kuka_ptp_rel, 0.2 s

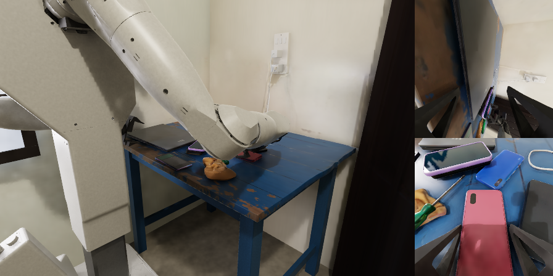R joints -21 -38 32 74 -1 2 74, 566 -193 15, -4 73 -68, 100 7 2, 88. L joints -52 3 -3 -126 92 -8 -6, 296 219 66, 92 7 -38, 38 3 92, 89. Camera -229 -824 411, 64 70 -31, 74 -68 0

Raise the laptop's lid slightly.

R: PTP_REL {A1 -0.13, A2 -0.05, A3 -0.23, A4 0.16, A5 -0.01, A6 -0.10, A7 0.24}
R: GRIP(90.0)
L: PTP_REL {A1 0.15, A2 -0.04, A3 0.02, A4 0.16, A5 0.02, A6 0.10, A7 0.00}
L: GRIP(90.0)
